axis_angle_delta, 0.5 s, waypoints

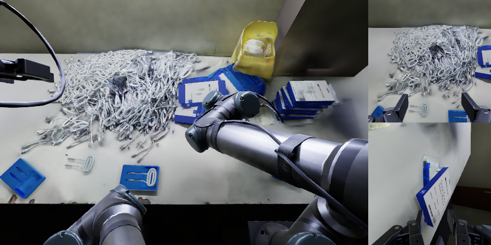R 325 -311 71, -36 -77 -53, -22 -48 85, 46. L 370 359 423, 49 0 -87, 2 -100 2, 88. Camera 87 13 757, 46 0 -89, 1 -100 0

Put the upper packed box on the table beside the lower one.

right position: 0.0 -0.3 -2.6; rotation: -0.91 0.40 0.08 5.2; gripper: 4.5
